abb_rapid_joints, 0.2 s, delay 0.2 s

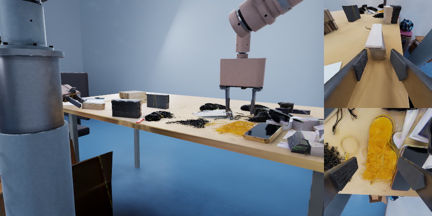R joints -43 69 70 -65 30 103 5, 549 -387 69, 6 1 -100, 6 -100 0, 80. L joints -109 -70 65 -52 -71 100 108, 423 425 22, 23 -88 -42, -97 -26 0, 46. Camera -251 -643 216, 78 60 -18, 61 -79 0
T_ROB_R: MoveAbsJ [-43.2,68.8,69.6,-65.3,30.2,102.8,5.0], vmax, fine, tool0;
T_ROB_R: g_MoveTo 79.5;
T_ROB_L: MoveAbsJ [-109.1,-69.6,65.4,-51.8,-71.3,100.3,107.9], vmax, fine, tool0;
T_ROB_L: g_MoveTo 45.7;

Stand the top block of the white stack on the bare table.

T_ROB_R: g_MoveTo 80.7;
T_ROB_L: MoveAbsJ [-109.0,-69.0,65.1,-52.6,-71.7,101.2,107.1], vmax, fine, tool0;
T_ROB_L: g_MoveTo 45.5;
